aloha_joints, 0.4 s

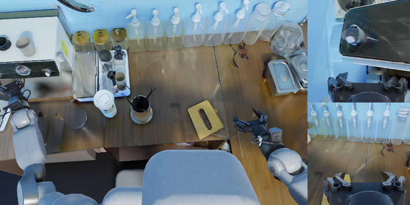R joints 35 -21 -102 129 71 -9 11, 417 -339 220, 79 20 -58, 23 -97 -1, 89. L joints 42 -51 -30 -48 -35 -11 -5, 642 714 177, 87 50 -6, 50 -87 0, 89. Camera 31 17 1312, 37 1 -93, 0 -100 -1
[0.727, -0.887, -0.529, -0.829, -0.618, -0.199, -0.082, 1.00, 0.612, -0.373, -1.775, 2.251, 1.247, -0.155, 0.198, 1.00]

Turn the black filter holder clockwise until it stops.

[0.770, -0.881, -0.543, -0.883, -0.629, -0.189, -0.092, 1.00, 0.612, -0.373, -1.775, 2.251, 1.247, -0.155, 0.198, 1.00]
